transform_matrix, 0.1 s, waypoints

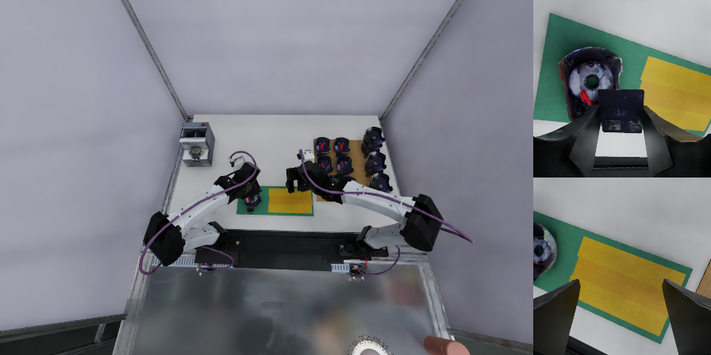R 238 -25 147, 64 39 -66, 35 -92 -19, 85. L 214 160 107, 56 -9 -83, 31 -90 31, 40. Camera -182 57 966, 47 5 -88, 4 -100 -3
right matrix: 0.679 0.351 0.644 0.238 0.108 -0.916 0.386 -0.025 0.726 -0.193 -0.660 0.147; gripper: 0.085
left matrix: 0.772 0.305 0.557 0.214 0.423 -0.901 -0.093 0.160 0.474 0.307 -0.825 0.107; gripper: 0.040

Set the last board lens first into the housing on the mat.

right matrix: 0.624 0.341 0.703 0.241 0.169 -0.937 0.304 -0.031 0.762 -0.071 -0.643 0.147; gripper: 0.087
left matrix: 0.846 0.348 0.404 0.211 0.327 -0.937 0.121 0.176 0.421 0.030 -0.906 0.065; gripper: 0.028
